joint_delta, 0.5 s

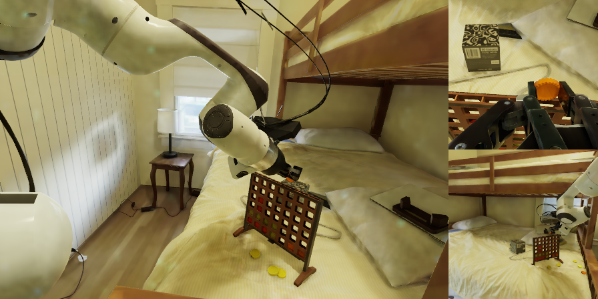R joints 63 33 -73 -123 144 167 64, 648 -158 382, 79 -27 -55, -28 -96 7, 30. Camera 30 -280 641, 83 47 -30, 51 -86 5

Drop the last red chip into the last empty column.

R475523518510522499531470
